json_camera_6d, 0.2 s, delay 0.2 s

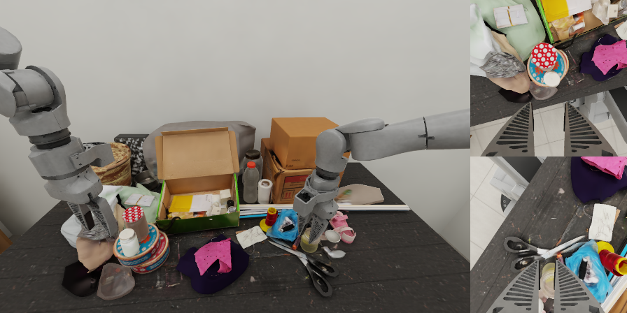R 234 259 619, -4 88 47, -58 -40 71, 28. L -342 179 481, 0 86 50, 97 12 -22, 59. Base. Camera 649, 1 -87 -50
{"right": {"position": [0.234, 0.259, 0.619], "rotation": [-0.817, 0.241, -0.524, -0.575, -0.403, 0.712], "gripper": 0.028}, "left": {"position": [-0.342, 0.179, 0.481], "rotation": [0.253, -0.488, 0.836, 0.967, 0.124, -0.221], "gripper": 0.059}, "base": [0.000, 0.000, 0.000]}

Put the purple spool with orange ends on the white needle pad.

{"right": {"position": [0.215, 0.271, 0.645], "rotation": [-0.604, 0.349, -0.716, -0.795, -0.314, 0.518], "gripper": 0.029}, "left": {"position": [-0.344, 0.176, 0.483], "rotation": [0.255, -0.491, 0.833, 0.967, 0.133, -0.218], "gripper": 0.060}, "base": [0.000, 0.000, 0.000]}
